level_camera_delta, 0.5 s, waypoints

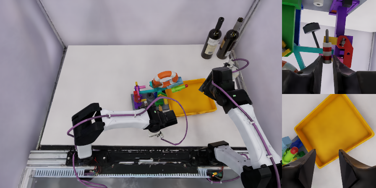R 283 744 442, 12 68 72, 85 31 -44, 41. L 3 830 411, -12 71 70, -96 10 -27, 13. Camera 970, -2 87 49, 100 3 0

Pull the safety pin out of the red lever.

R500500500500500500501 L519529525501514512487
